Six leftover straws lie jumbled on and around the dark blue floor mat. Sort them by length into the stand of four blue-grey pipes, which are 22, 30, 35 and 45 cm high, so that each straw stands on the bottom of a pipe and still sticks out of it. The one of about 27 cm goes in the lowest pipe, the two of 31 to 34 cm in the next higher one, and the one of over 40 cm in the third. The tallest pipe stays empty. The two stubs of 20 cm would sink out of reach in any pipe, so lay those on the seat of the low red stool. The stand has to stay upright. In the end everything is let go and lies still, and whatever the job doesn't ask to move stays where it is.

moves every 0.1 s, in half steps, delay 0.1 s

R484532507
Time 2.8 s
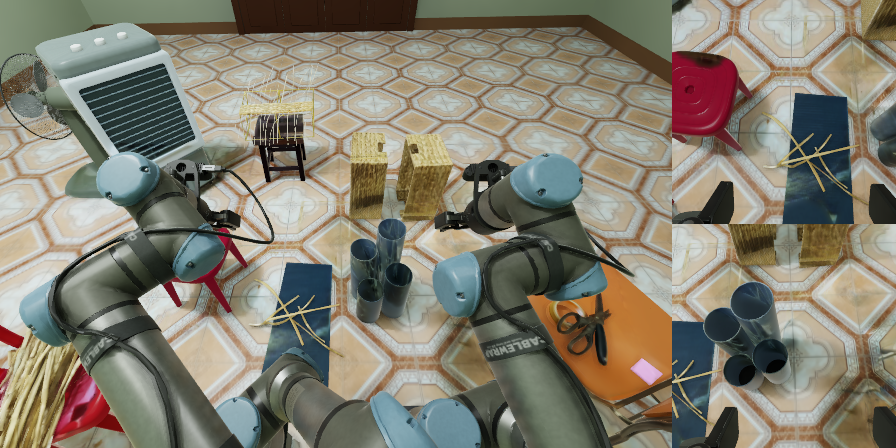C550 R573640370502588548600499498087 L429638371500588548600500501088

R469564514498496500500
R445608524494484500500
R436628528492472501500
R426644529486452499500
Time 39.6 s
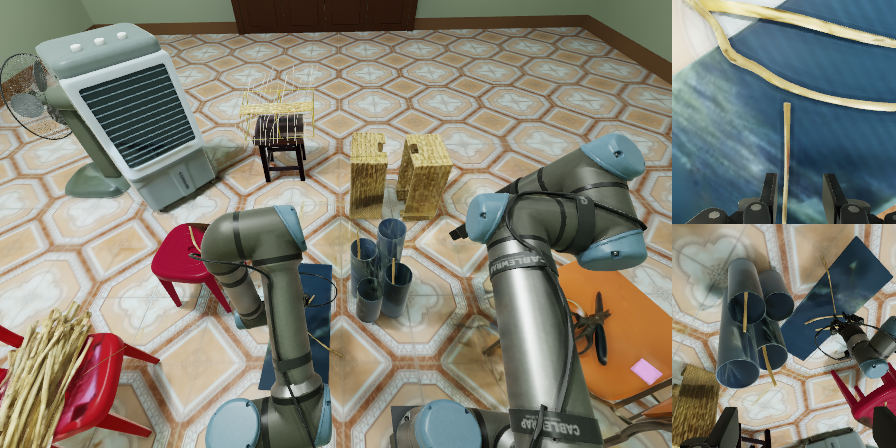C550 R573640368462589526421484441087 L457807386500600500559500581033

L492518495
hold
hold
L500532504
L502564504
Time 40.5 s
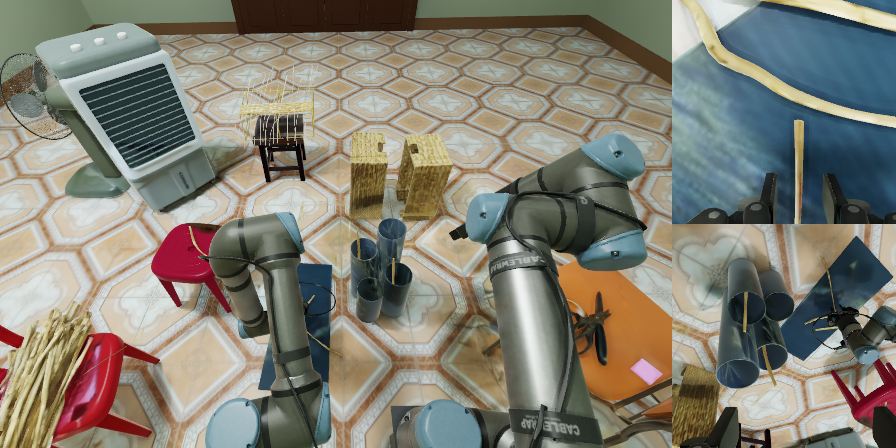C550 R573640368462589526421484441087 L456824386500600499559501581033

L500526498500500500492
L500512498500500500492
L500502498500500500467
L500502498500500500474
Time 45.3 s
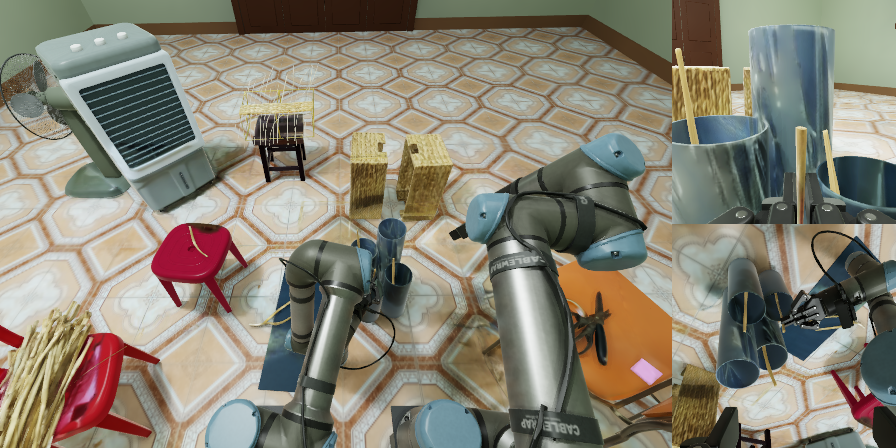C550 R573640368462589526421484441087 L534753402550503587587500450009

L500576500
L500546500
L500542500
L500526500500500500514
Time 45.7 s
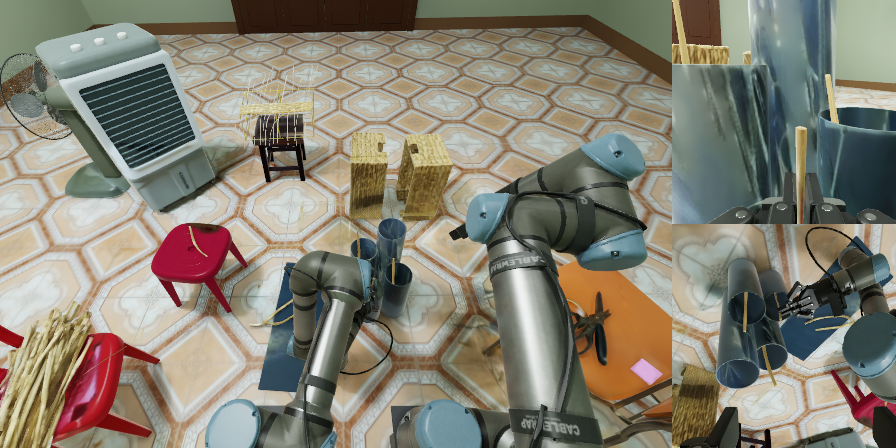C550 R573640368462589526421484441087 L533764401550503587587500450009

L500516500500500500510
L500506500500500500510
hold
hold
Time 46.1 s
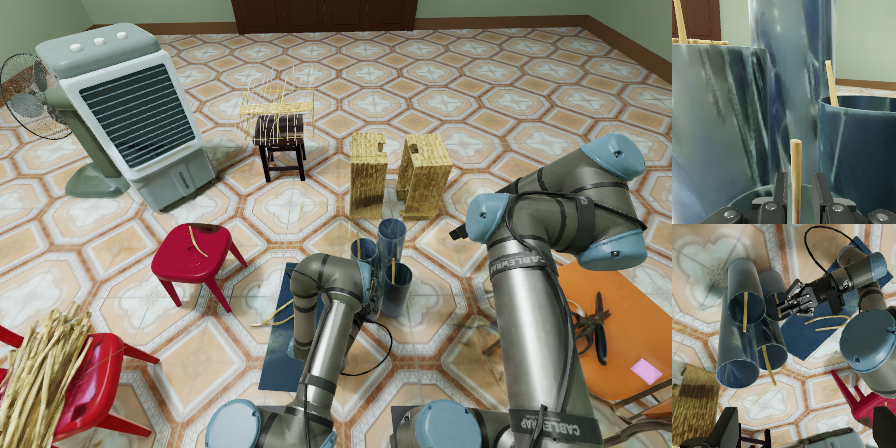C550 R573640368462589526421484441087 L533766402550503587587500450019

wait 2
L483490479
L463478458
L428470471
L406468504
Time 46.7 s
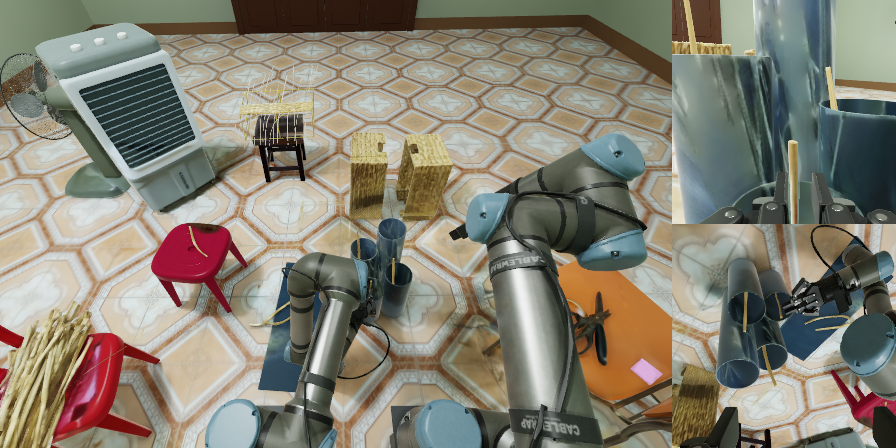C550 R573640368462589526421484441087 L528763396550503586586500450019

L383478552
L377484576
L376506594492500505513
L378520596485500509513
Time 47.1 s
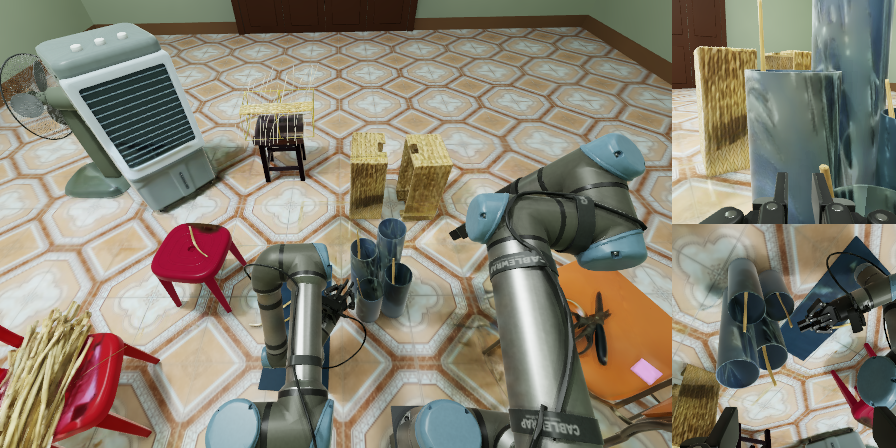C550 R573640368462589526421484441087 L506761408550504586587499450019

L401532581461500523519
L420534563444500534507
L443538544431500543512
L444542540431500543505
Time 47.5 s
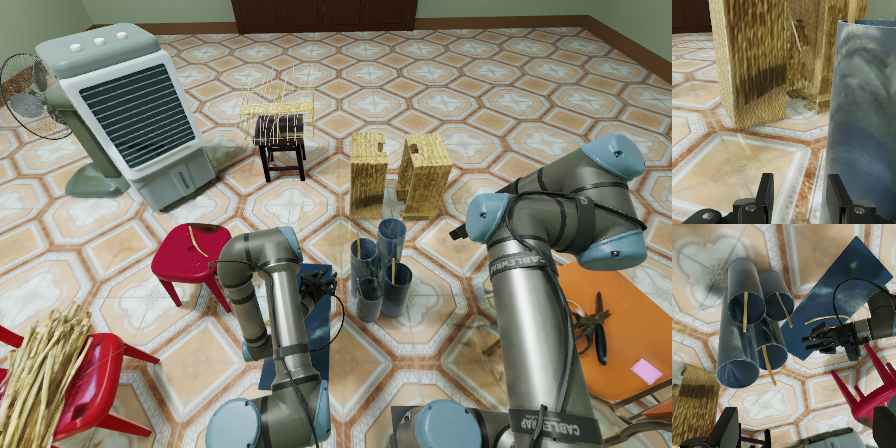C550 R573640368462589526421484441087 L490768421546539579587499450039

L452548533431500543510
L454550529428502541505
L459556523431504543508
L461556521431508543500
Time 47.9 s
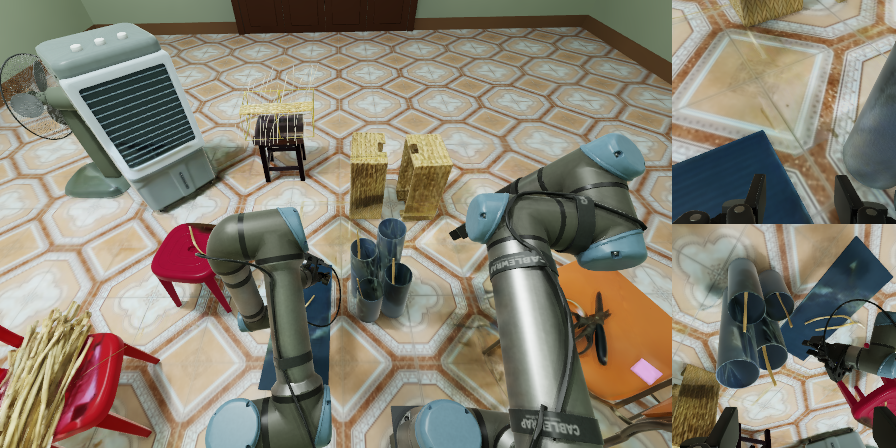C550 R573640368462589526421484441087 L482779426531580551586499450049

L467562514433510544505
L469562510431510545500
L474568502433510546500
L478570497433510546500
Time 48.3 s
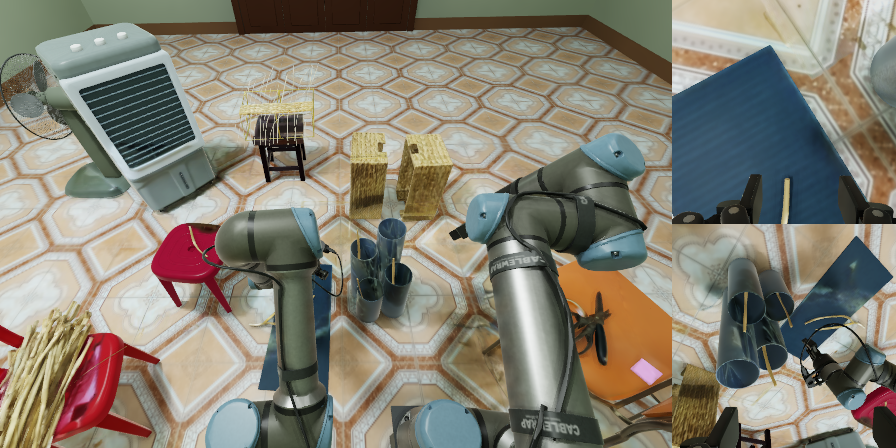C550 R573640368462589526421484441087 L476790427506599509583500445054

L481578491433506546500
L483582489435502544500
L485582485454500533500
L487576485473500520500
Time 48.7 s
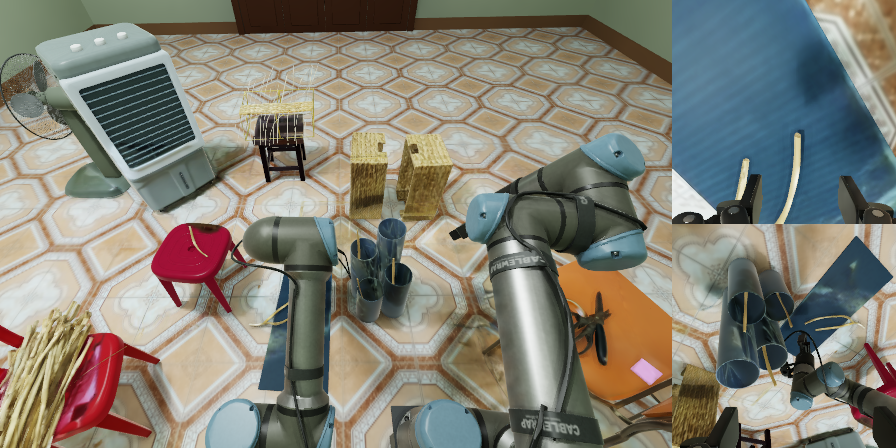C550 R573640368462589526421484441087 L473805426479593470582500442054

L491546489490500507500
L498520496
hold
hold
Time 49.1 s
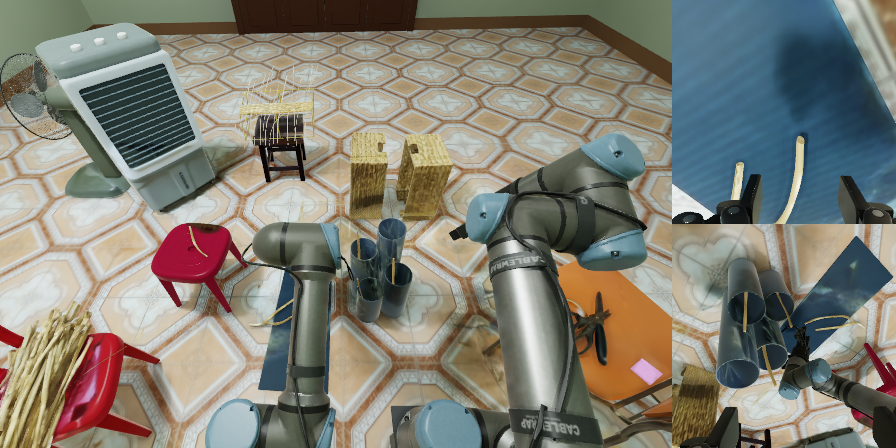C550 R573640368462589526421484441087 L471811424476591467582500442054

hold
L495530486500504500500
L490558475500506500500
L486572469500506500500
L484562475
L487548481
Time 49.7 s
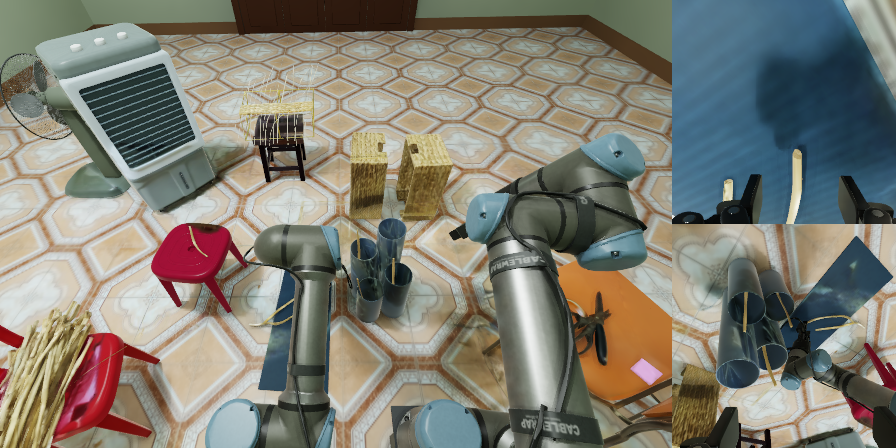C550 R573640368462589526421484441087 L470821420476591468580500440054

L487540485
L493524490500502500460
L496512496500502500460
L498502498500500500460
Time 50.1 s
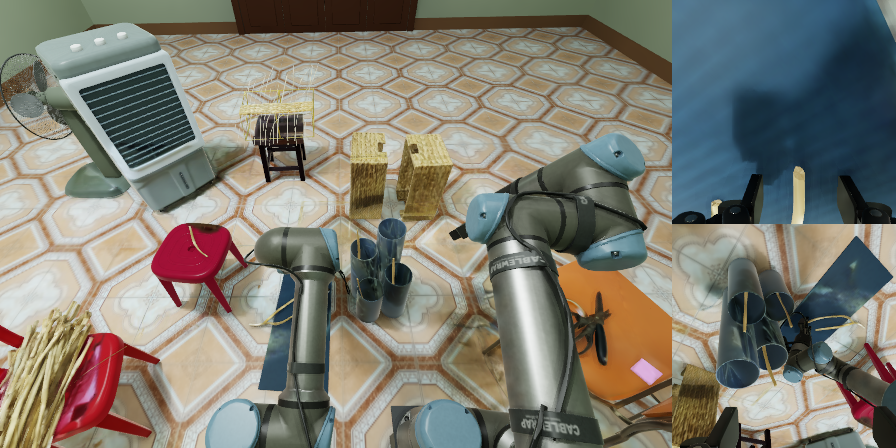C550 R573640368462589526421484441087 L468826418476591468580500439036

L500502498498500500464
L500500500498500500480
L500500500500500500488
L500500500500500500491
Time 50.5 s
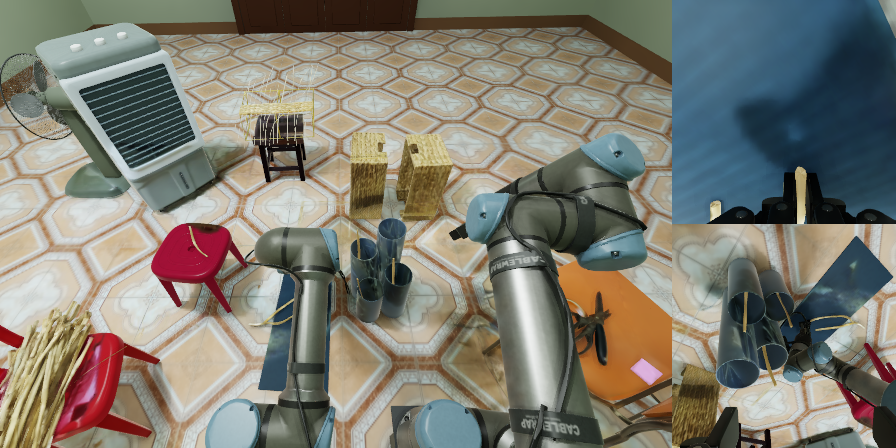C550 R573640368462589526421484441087 L468827418476591467580499439009

L500500500500500500491
L500500500500500500491
hold
hold
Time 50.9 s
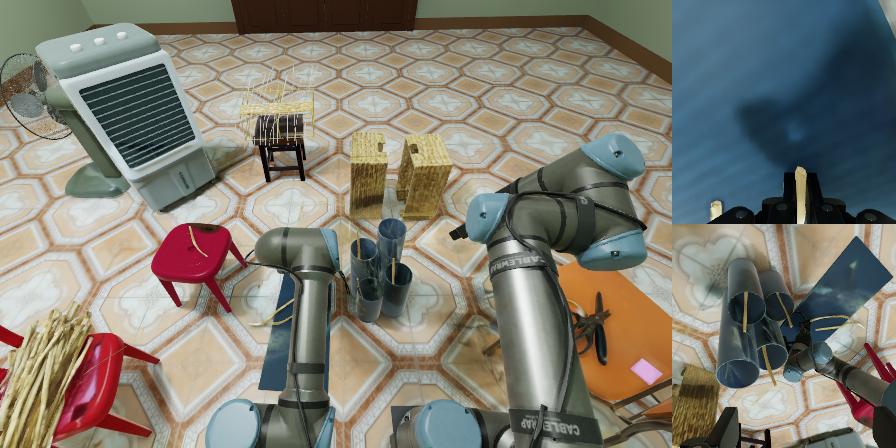C550 R573640368462589526421484441087 L468827418476591468580500440009

hold
hold
L498468496
L496436494
L483386483498494500491
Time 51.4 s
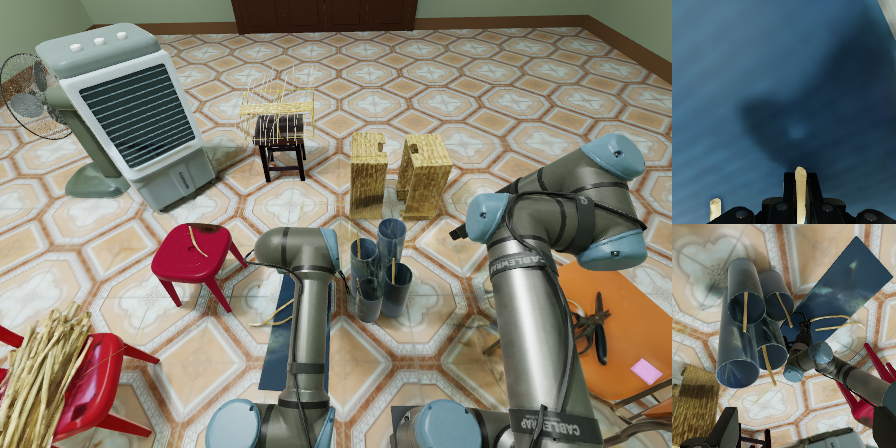C550 R573640368462589526421484441087 L468823417476591467580500440009

L474360476500488500491
L467344462500472500491
L471344460502462500491
L471344458500452500491
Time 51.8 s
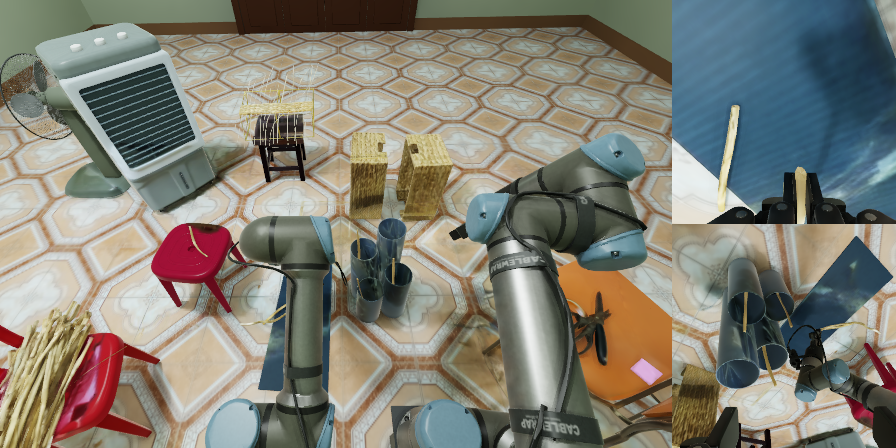C550 R573640368462589526421484441087 L463797411480591464588500452009

L475344458500452500491
L477342459500450500491
L481342459500450500491
L485340459500450500491
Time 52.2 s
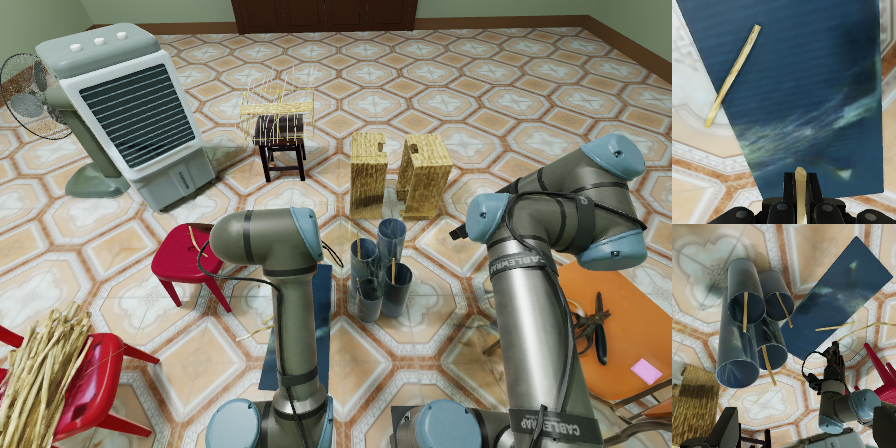C550 R573640368462589526421484441087 L459769403492591460598500481009

L489342459500450500491
L495340460502450500491
L500342462504450500491
L508340463514454497491
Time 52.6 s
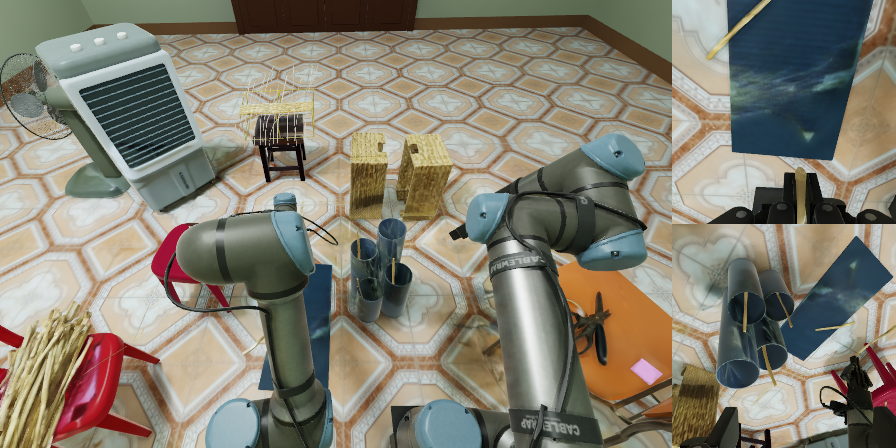C550 R573640368462589526421484441087 L458740396505591460599500512009

L512342465522458495491
L522342469536470492491
L528344470544482491491
L540344475552494491491
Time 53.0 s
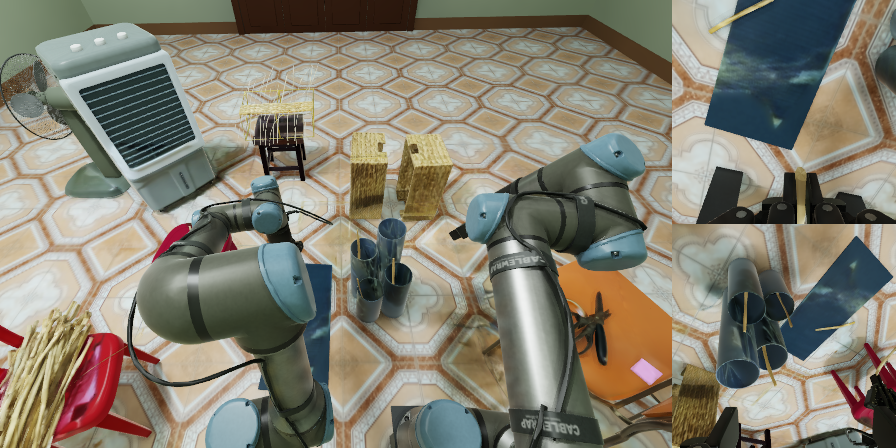C550 R573640368462589526421484441087 L461712390516597480594491532009

L549346479554498493491
L565352486556500492491
L577358487556500492491
L596370496555500490491
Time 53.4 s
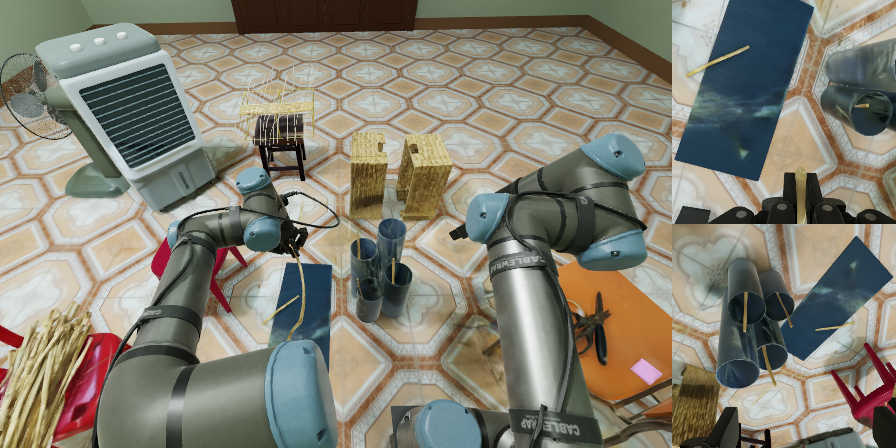C550 R573640368462589526421484441087 L472685387521597514593476527009

L608378501554500493491
L627398512554500493491
L637410515554500493491
L648436525555500490491
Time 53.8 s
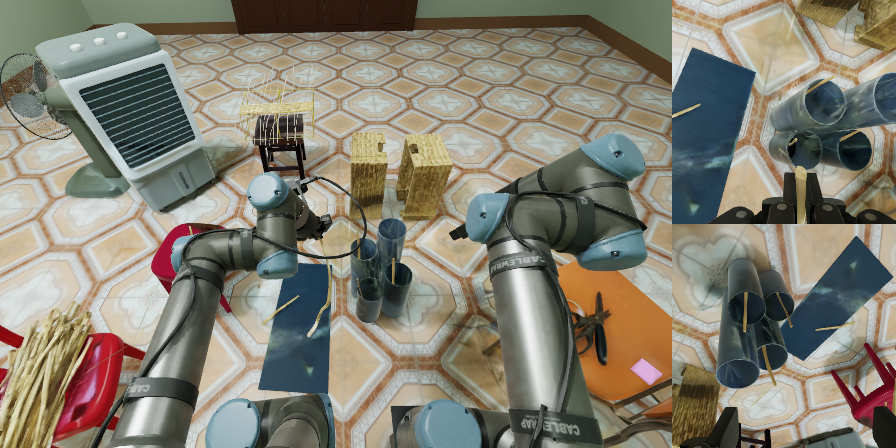C550 R573640368462589526421484441087 L494666389526585546592464516009

L650450528556500492491
L655474536554500493491
L657486538554500493491
L657504540550500493491
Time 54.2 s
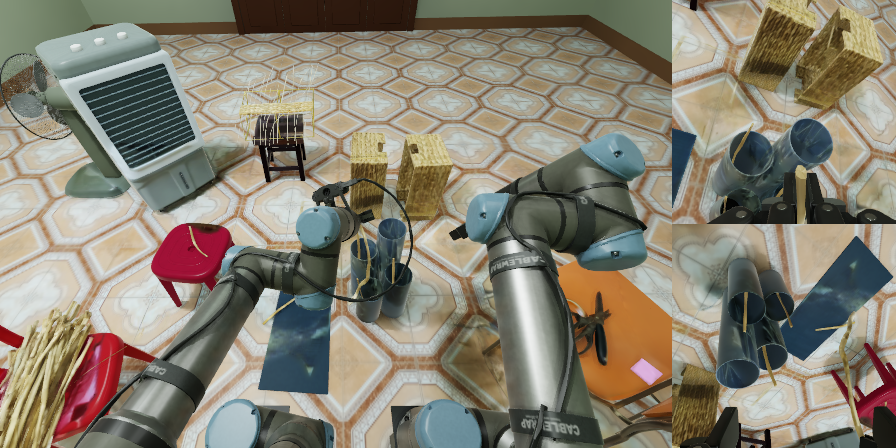C550 R573640368462589526421484441087 L522659395529562572590456502009

L655514542548500493491
L651526542536500496491
L649532544528500496491
L620532532516500497491
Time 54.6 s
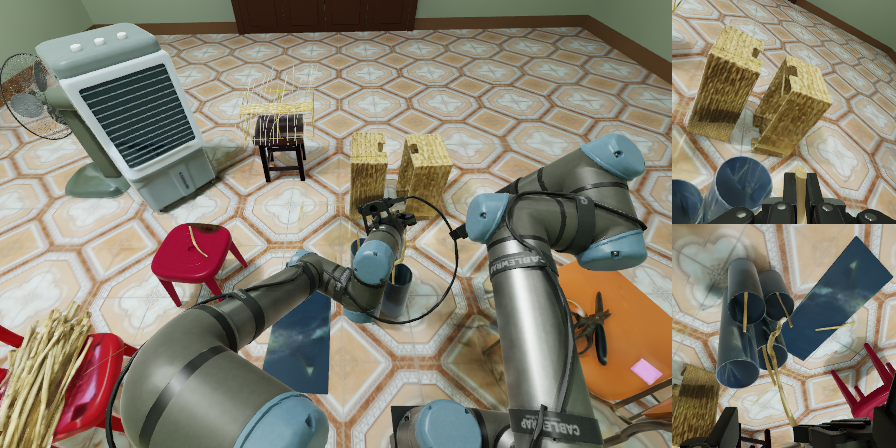C550 R573640368462589526421484441087 L549662403531541586588454490009

L596530524508500497491
L549516511
L522504507
hold
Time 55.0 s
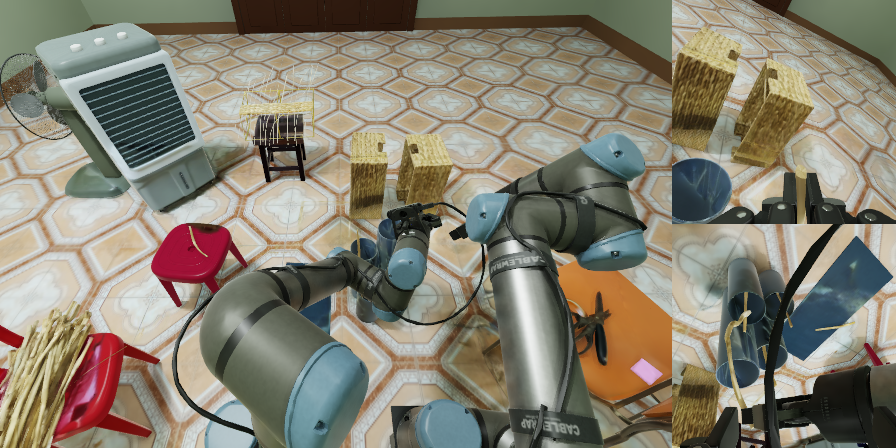C550 R573640368462589526421484441087 L561666406532538587588453489009

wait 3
L497514514
L492534529
L490570525502500498491
L489592509
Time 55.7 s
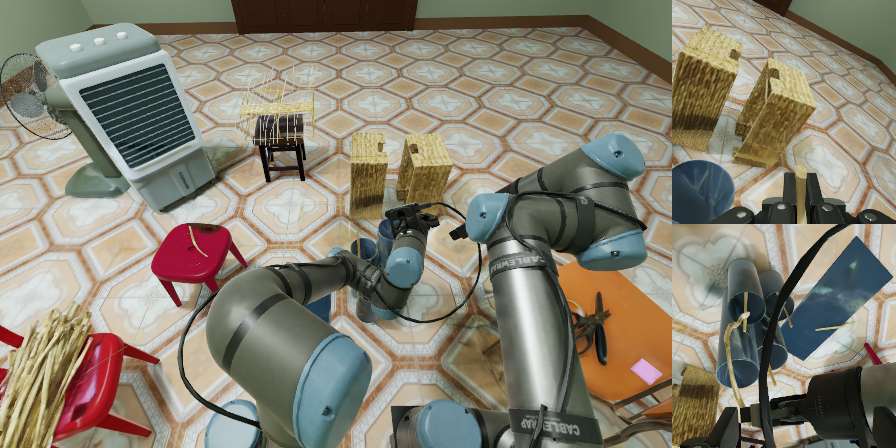C550 R573640368462589526421484441087 L560671410532537587587453488009

L484618497502500498491
L476628500502500498491
L468640500
L464644498
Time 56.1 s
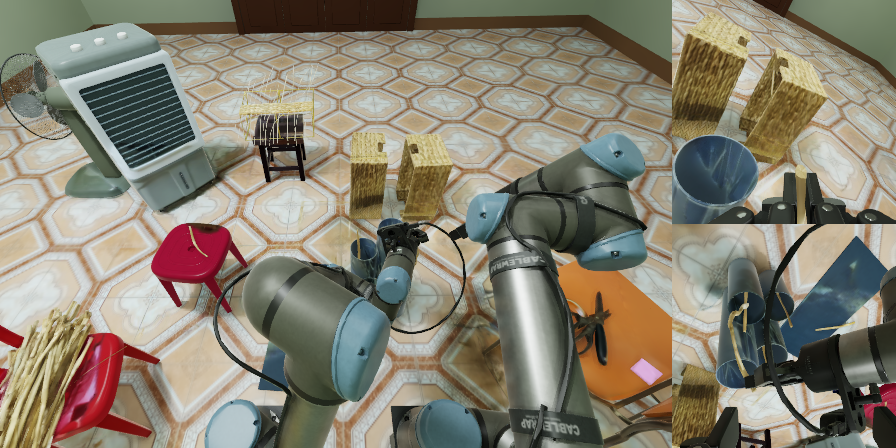C550 R573640368462589526421484441087 L556693409532535588587452487009

L478648495
L492650493
L502650494
L502648496
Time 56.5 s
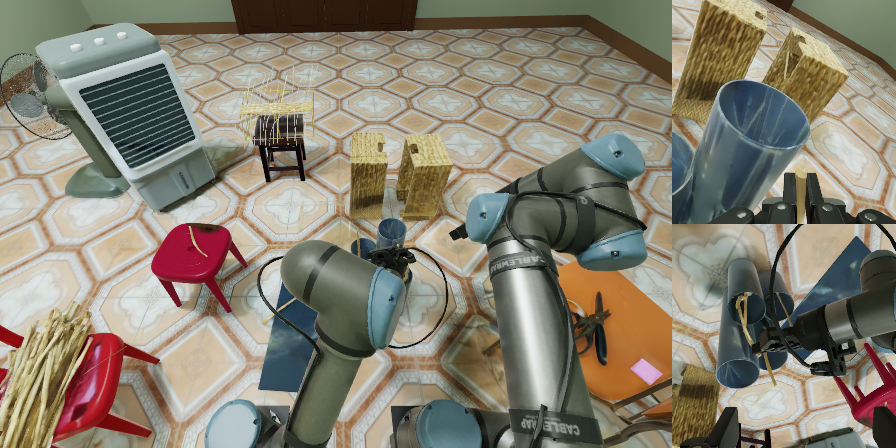C550 R573640368462589526421484441087 L554719408532536588587452488009

L502634498
L502622498
L500588500
L500566500
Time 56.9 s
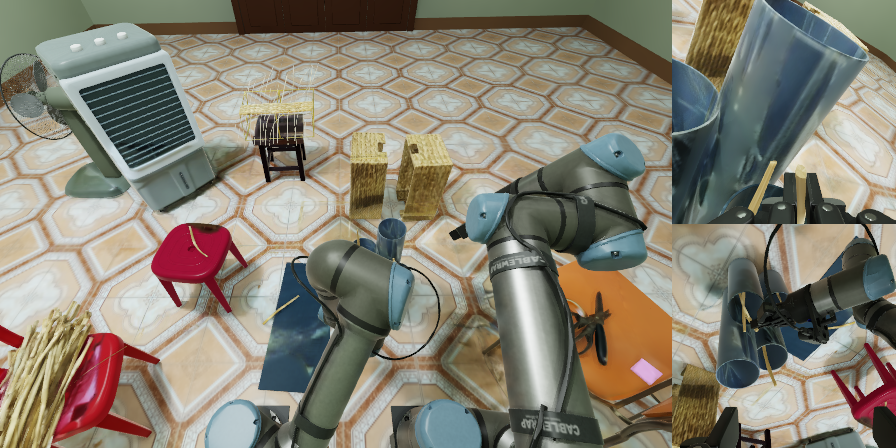C550 R573640368462589526421484441087 L554741408532536588587452488009

L500544498
L500542498
L500530498500500500514
L500520500500500500510
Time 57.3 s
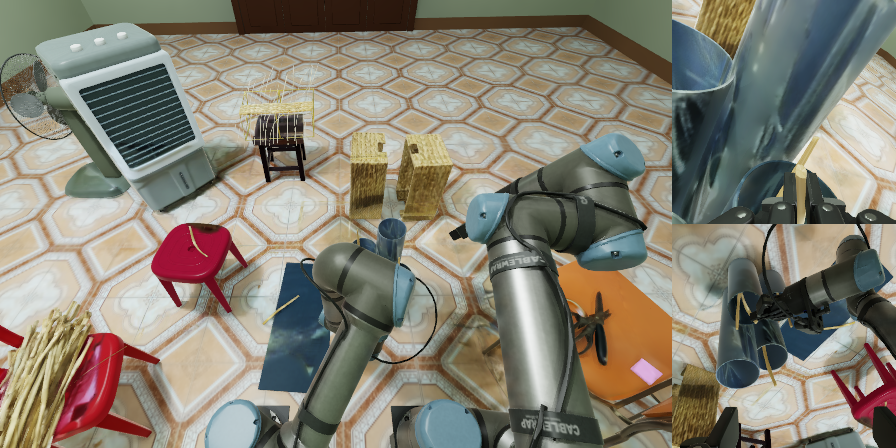C550 R573640368462589526421484441087 L554748408532536588587452488009

L500508498500500500510
L500504498
hold
hold
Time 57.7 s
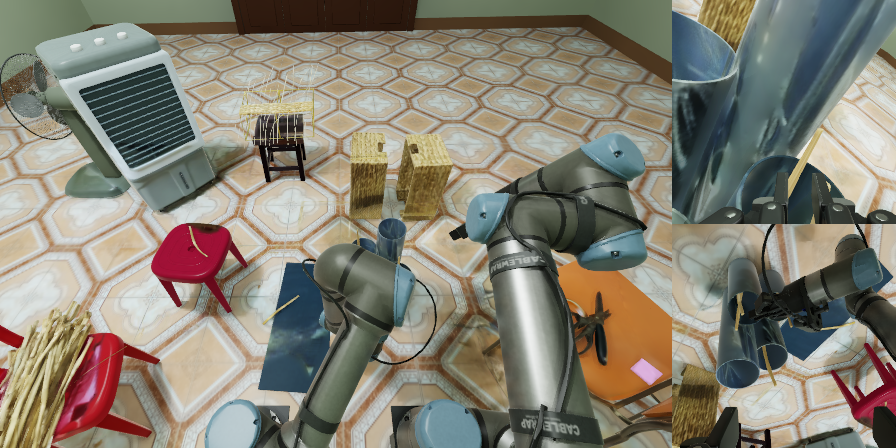C550 R573640368462589526421484441087 L554749409532535588587452487019

hold
hold
hold
hold
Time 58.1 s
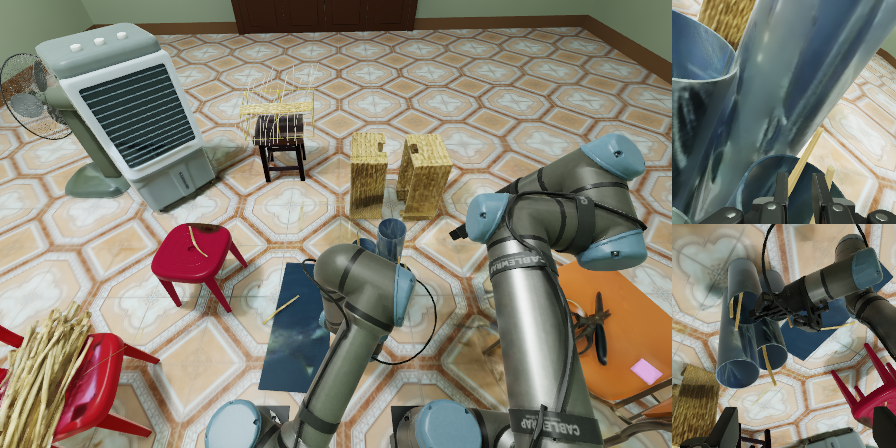C550 R573640368462589526421484441087 L554749408532536588587452488019

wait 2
L486482475
L473464448
L436464436496504500500
L410480444494506502500
L376516466480518507500
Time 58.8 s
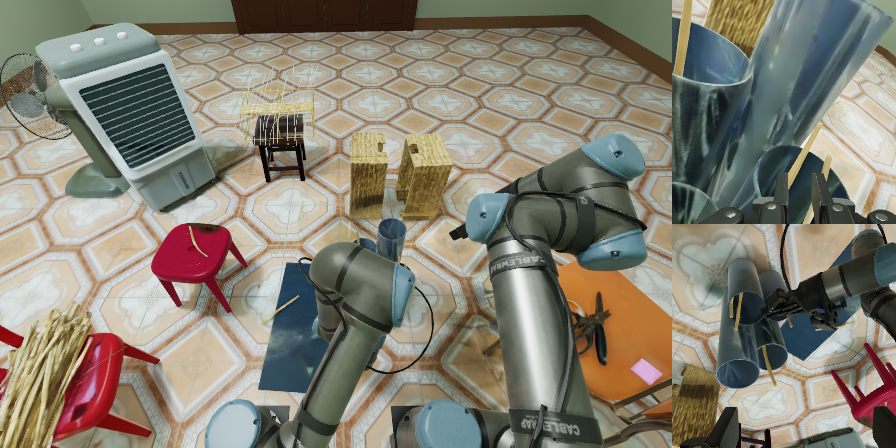C550 R573640368462589526421484441087 L544745399534538586587452487019

L362538481473526514500
L352558502461538521500
L354564505460542525500
L354568511458546529506
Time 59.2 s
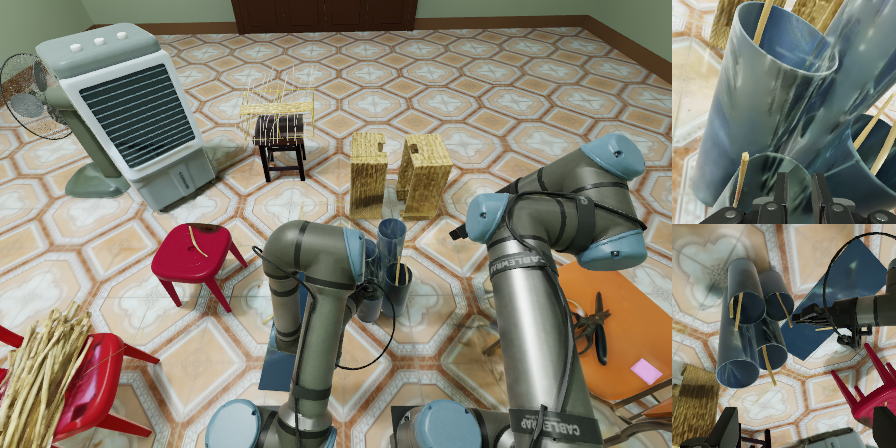C550 R573640368462589526421484441087 L518755396544560567588458479019

L355570513462546531506
L357572517464546534509
L357574517466546538500
L357576519469546542506
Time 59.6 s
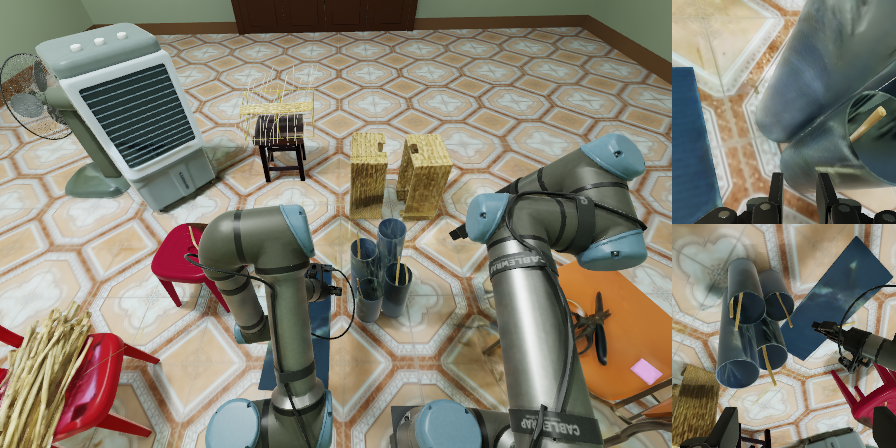C550 R573640368462589526421484441087 L493769398544582536587470462028

L355578519473546544500
L357578521477546544505
L357580521479546545500
L359586519481544547500
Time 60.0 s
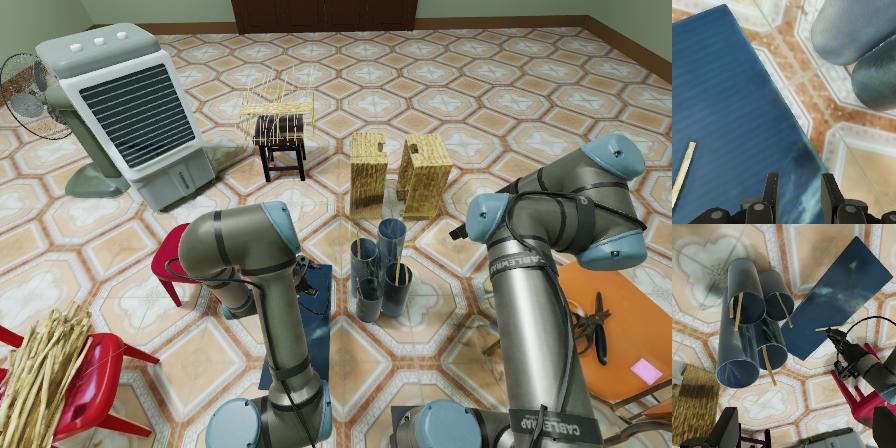C550 R573640368462589526421484441087 L467783402526596511579486441033

L361588519485542547500
L367594517490532537500
L371598516494524526500
L401588512497510512500
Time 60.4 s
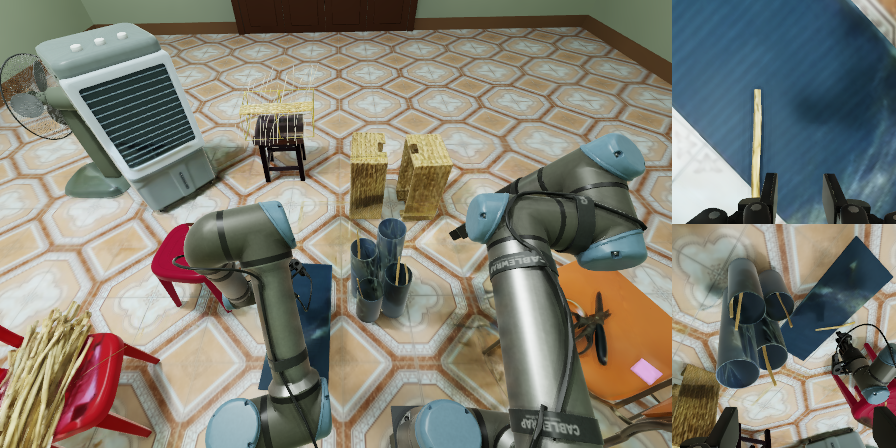C550 R573640368462589526421484441087 L442800405503600500566499425033

L428574509498504506500
L466540504
L484516503
hold
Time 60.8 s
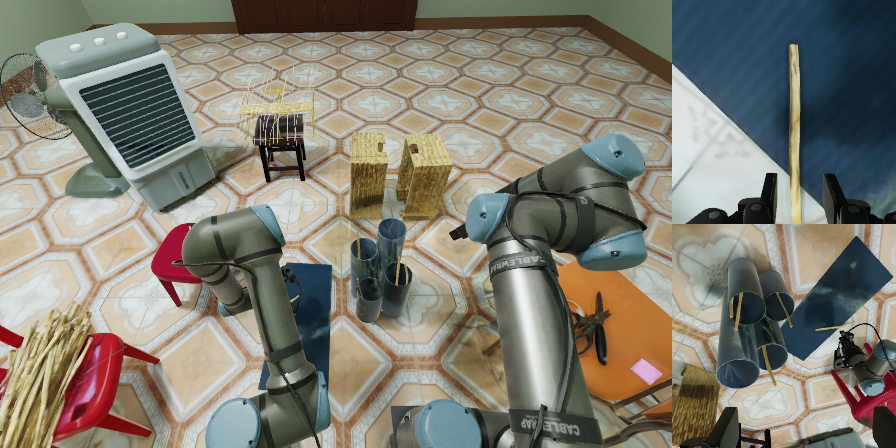C550 R573640368462589526421484441087 L433810405500600500565500424033

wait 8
L500534502
L498568502
L500584502
L500574498
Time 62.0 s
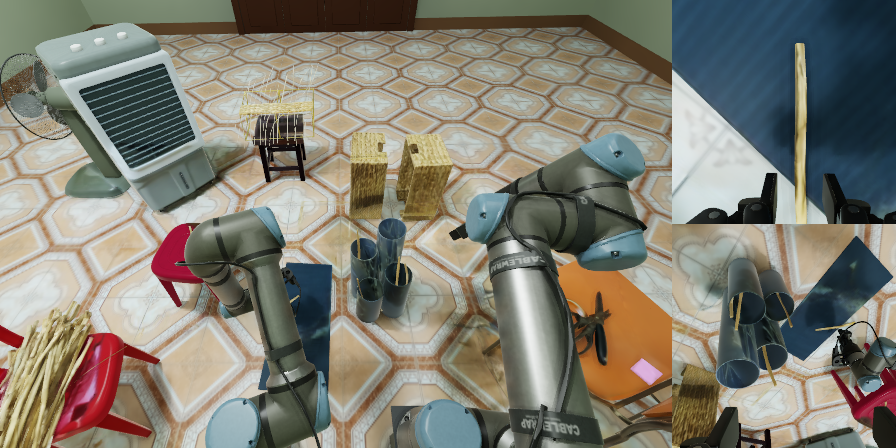C550 R573640368462589526421484441087 L433818406500600500565500424033

L502556498
L502548496
L502528496500500500492
L502516496500500500492
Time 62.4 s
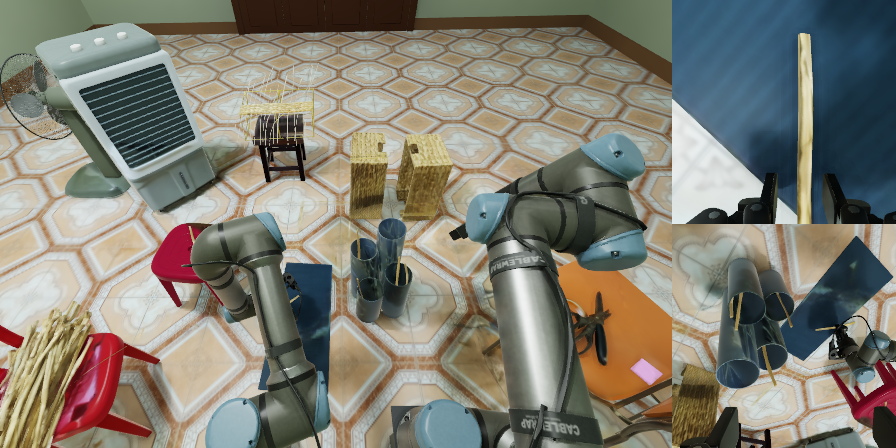C550 R573640368462589526421484441087 L433826406500600500565500424033

L502506496500500500467
L502506496498500500474
L502506496498500500476
L502504496498500500492
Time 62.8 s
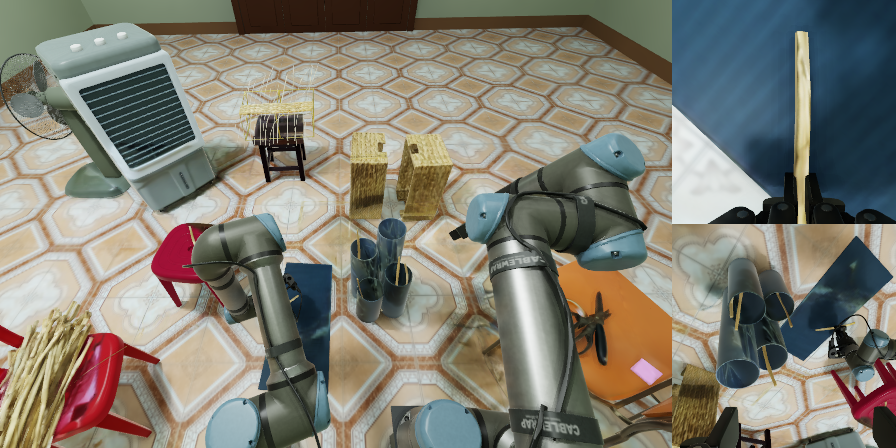C550 R573640368462589526421484441087 L433827406500600500565500424008

L502502498500500500492
L502502498500500498492
hold
hold
hold
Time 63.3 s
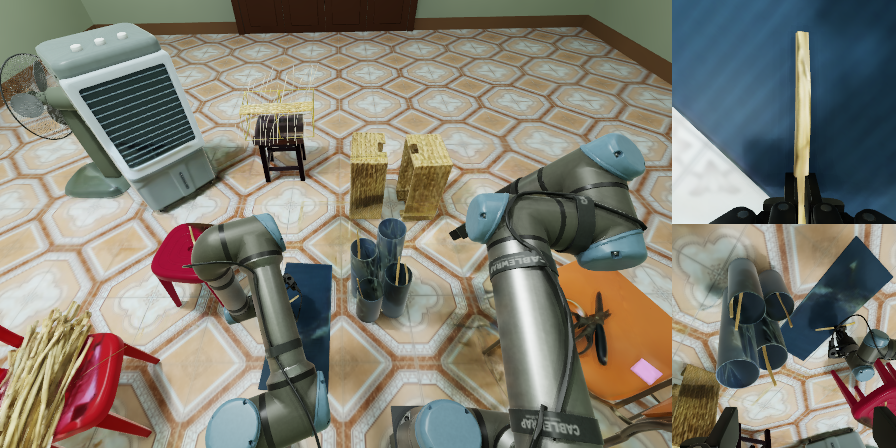C550 R573640368462589526421484441087 L433827406500600500565500424008

L502492496
L502482496
L502474496
L498468504
L498478504
